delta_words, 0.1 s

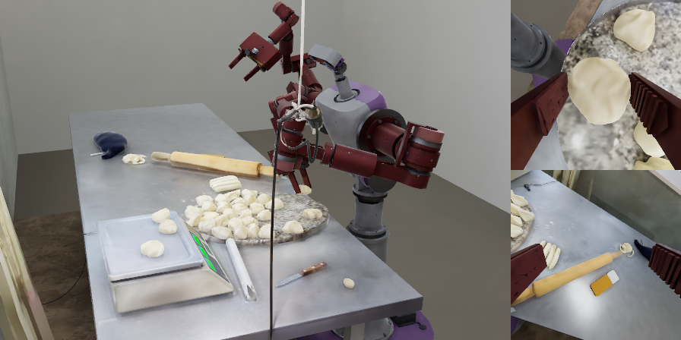R -62 413 2261, -72 63 -29, -60 -35 72, 92. L 164 744 1860, 35 88 -31, -67 0 -74, 51. Camera 827, 0 34 94, 100 0 0

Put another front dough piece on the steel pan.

R right 0 tipaway 0 L left 34 up 13 away 5 tipaway 2 ccw 9 tipleft 4 close 2
